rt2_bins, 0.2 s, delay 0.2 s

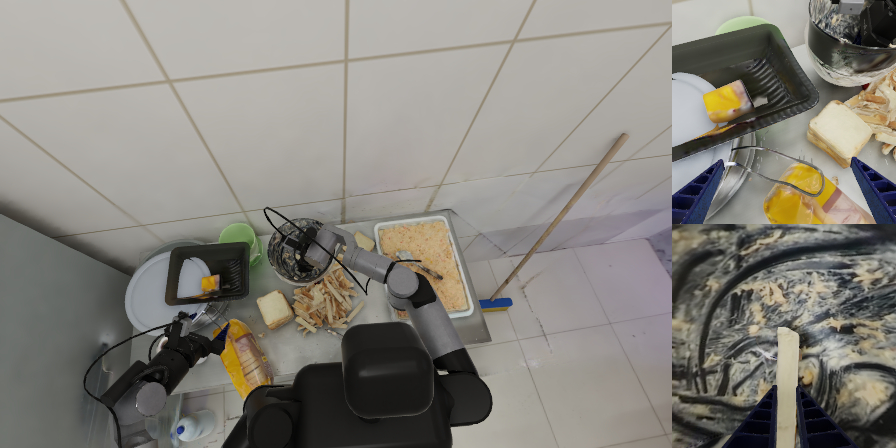R 466 150 52, 20 33 -92, 86 -52 -1, 17. L 241 418 239, 74 -31 -59, -37 -93 3, 103. Camera 56 55 1244, 42 -2 -91, -8 -100 -1

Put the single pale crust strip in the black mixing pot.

0 128 128 128 128 128 128 255 128 128 128 128 128 128 0
